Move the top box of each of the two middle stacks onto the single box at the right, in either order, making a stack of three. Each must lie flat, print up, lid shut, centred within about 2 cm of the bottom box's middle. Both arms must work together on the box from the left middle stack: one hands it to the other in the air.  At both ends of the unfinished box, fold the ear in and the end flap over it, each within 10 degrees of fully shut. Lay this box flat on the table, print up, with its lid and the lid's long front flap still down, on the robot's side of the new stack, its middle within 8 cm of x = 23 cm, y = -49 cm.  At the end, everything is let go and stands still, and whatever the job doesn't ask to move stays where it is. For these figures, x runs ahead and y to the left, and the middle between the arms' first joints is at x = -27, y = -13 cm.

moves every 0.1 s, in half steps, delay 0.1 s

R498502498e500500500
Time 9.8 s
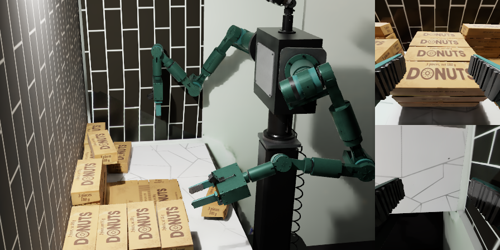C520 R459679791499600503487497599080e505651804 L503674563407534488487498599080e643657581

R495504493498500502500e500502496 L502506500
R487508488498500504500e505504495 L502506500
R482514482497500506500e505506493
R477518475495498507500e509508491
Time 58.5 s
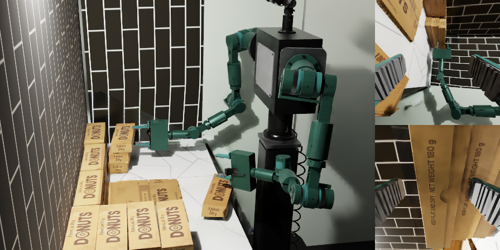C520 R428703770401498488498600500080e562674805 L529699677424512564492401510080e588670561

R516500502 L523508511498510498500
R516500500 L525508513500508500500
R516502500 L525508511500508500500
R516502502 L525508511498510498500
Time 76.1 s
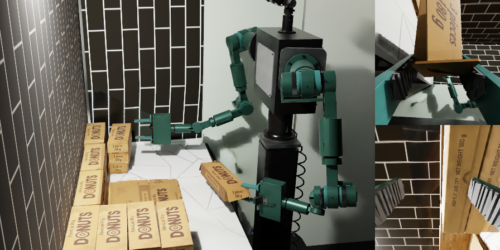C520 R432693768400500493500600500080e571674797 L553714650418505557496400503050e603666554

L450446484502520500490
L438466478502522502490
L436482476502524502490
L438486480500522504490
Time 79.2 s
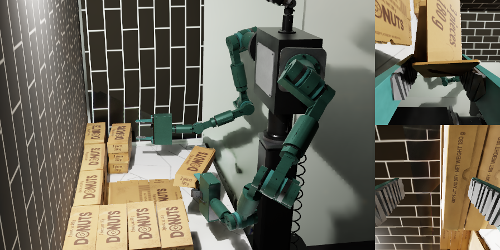C520 R433693767400499493499600500080e572674797 L507695634464500593500400500049e553639527

R556500473503492504500e544494499
R569502464503490506500e553490498
R580502455503486506500e559488497
R589500450503482506500e567484496
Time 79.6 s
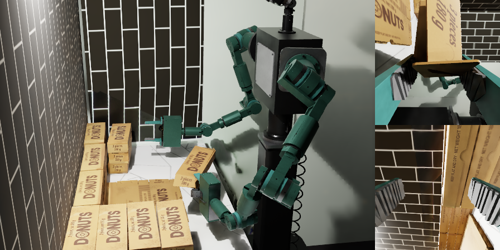C520 R445693761401495487494600502080e581673796 L507695634465500593500400500049e553639527

R598500443503480506500e569480496
R604500438503478504500e571476497
R609500433502476502500e571472495
R613500431502474502500e571468495
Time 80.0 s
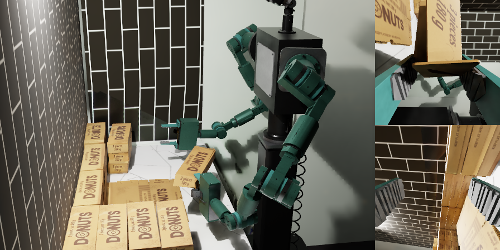C520 R468692747405490470489599502080e598668795 L507695634465500593500400500049e553639527

R615502432502472500500e567466494
R615502435502470498500e565462494
R614504439501470494500e561462493
R610506443501472492500e555462493
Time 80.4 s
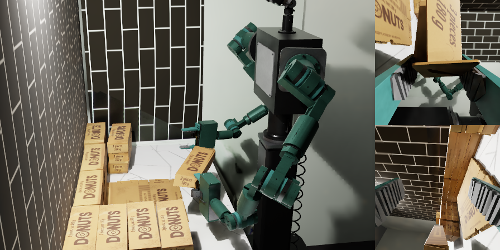C520 R493692732414491450489599500080e612660794 L507695634465500593500400500049e553639527

R601508448503474492500e547464492
R590510455503478492500e541466493
R579508463501480492500e533470494
R566508474501484492500e527476495
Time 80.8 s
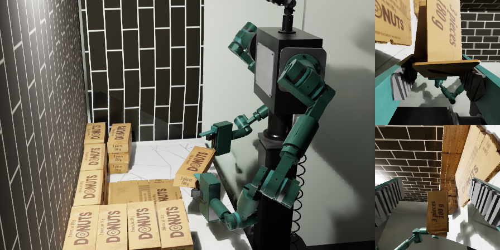C520 R514694721425496434495600500080e621653793 L507695634465500593500400500049e553639527

R547506482503488494500e521482496
R526504489500494496500e510490497
R508502497e504496499
R502500498
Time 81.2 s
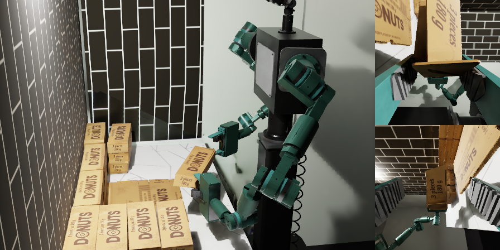C520 R522694718429499429499600500080e625650792 L507695634465500593500400500049e553639527

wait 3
R493496493
R484494484
R480494481e482518528
R480492481500498500500e477522538
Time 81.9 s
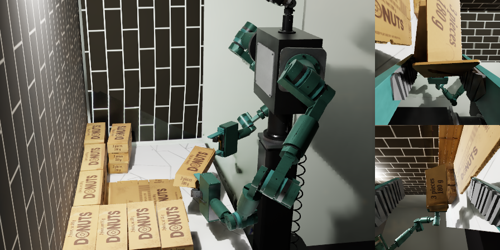C520 R521694716429500429499600500080e624650791 L507695634465500593500400500049e553639527

R484492482
R484496482
R482498480
R481500477e476520513
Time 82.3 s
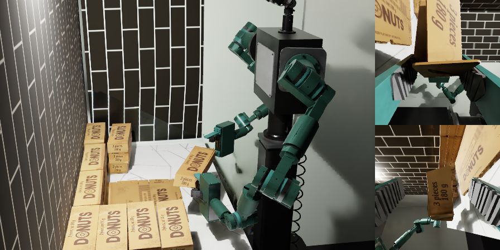C520 R517693712430499428499600500080e621653795 L507695634465500593500400500049e553639527

R481500477e473520519
R484500482
R490496481
R493494475
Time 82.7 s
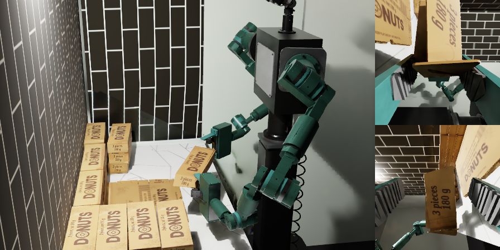C520 R513693707430499428499600500080e616657796 L507695634465500593500400500049e553639527

R496494483
R498490498e491506521
R500486502e492504531
R505484511
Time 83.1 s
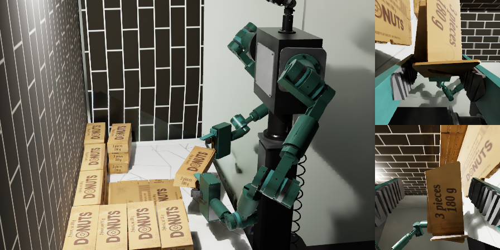C520 R513692705430500429499600500080e615658796 L507695634465500593500400500049e553639527

R507484521
R509476527
R511468528
R518458520
